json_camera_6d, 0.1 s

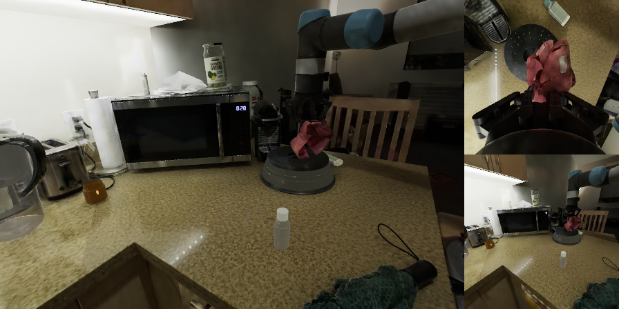R 222 -80 688, 4 93 37, 90 12 -42, 28. Camera 390, -5 -93 -36
{"arm": {"position": [0.222, -0.080, 0.688], "rotation": [0.433, -0.350, 0.831, 0.900, 0.123, -0.417], "gripper": 0.028}}

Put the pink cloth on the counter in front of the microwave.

{"arm": {"position": [0.144, -0.067, 0.679], "rotation": [0.539, -0.333, 0.774, 0.841, 0.154, -0.519], "gripper": 0.000}}
